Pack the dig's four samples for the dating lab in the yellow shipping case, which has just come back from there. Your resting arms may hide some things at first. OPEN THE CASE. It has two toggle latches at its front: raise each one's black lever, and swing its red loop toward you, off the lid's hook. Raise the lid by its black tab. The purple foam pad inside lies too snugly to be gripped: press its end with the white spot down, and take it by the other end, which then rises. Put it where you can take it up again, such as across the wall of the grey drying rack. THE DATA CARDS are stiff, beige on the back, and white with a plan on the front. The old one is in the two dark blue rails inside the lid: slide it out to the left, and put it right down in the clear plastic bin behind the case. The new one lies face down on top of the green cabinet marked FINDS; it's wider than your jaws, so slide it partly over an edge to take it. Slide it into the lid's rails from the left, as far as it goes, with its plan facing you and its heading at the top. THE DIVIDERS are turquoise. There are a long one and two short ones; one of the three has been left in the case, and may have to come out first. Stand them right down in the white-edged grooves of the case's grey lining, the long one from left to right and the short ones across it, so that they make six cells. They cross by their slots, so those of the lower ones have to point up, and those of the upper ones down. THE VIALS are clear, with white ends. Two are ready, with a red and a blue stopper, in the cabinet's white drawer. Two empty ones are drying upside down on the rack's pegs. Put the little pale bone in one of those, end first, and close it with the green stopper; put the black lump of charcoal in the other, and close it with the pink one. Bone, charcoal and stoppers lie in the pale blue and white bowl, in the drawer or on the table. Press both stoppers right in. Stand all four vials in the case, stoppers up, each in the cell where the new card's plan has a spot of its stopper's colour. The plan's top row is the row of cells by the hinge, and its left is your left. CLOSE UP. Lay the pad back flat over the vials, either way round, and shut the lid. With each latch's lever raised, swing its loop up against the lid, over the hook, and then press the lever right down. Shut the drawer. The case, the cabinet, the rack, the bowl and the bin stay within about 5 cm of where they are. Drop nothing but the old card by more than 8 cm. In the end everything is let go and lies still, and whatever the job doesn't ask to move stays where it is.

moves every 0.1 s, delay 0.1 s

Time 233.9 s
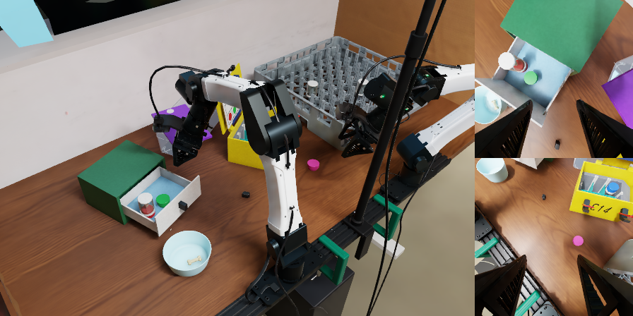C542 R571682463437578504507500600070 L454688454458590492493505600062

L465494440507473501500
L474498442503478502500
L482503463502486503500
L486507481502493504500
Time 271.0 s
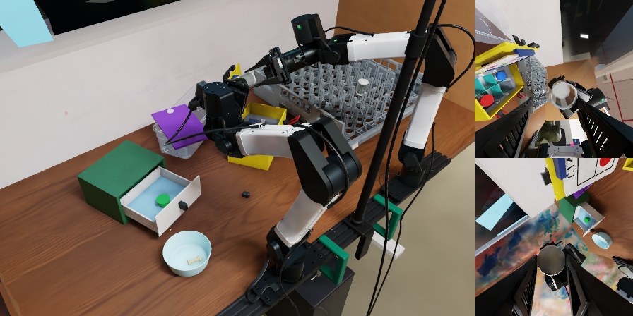C542 R508645491408528471539580455039 L502646481527505596520402500065

L499490506502497500500
L500490505
L500490505
L500492504
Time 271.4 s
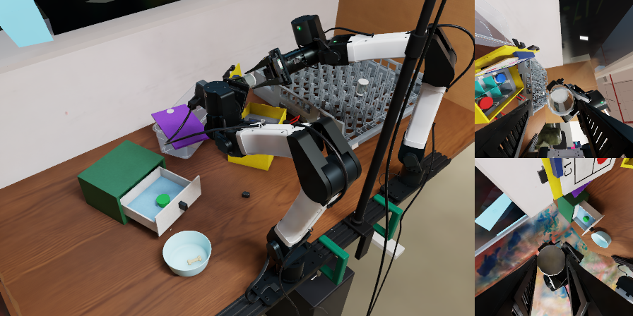C542 R508645490409528471539580455039 L501645482526505597520402499065

L499494502
L500498501
hold
hold
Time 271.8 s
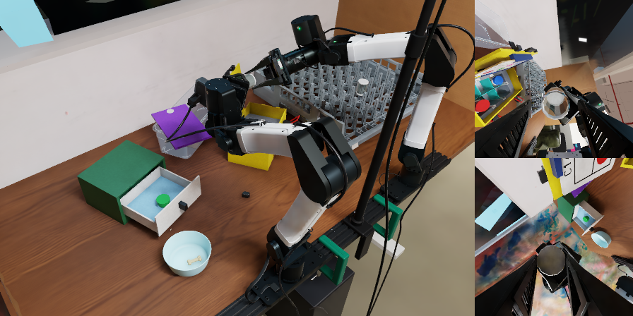C542 R508645490409528471539580455039 L501644483524504597520402499065

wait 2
L501499503
L502499506
L501499506
L499501504
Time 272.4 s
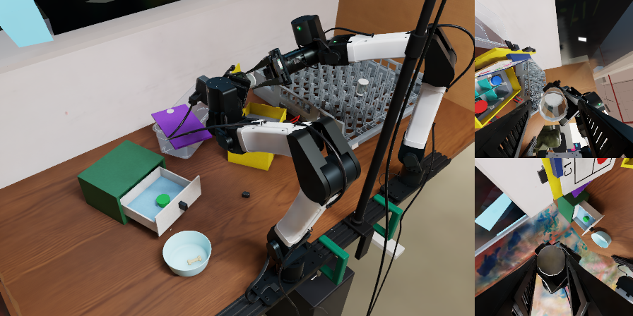C542 R508645490409528471539580455039 L502643483525503597520402498065

L499502502499500500460
L499502501499500500460
L500502501499500500460
R500502500 L501500500500501500462
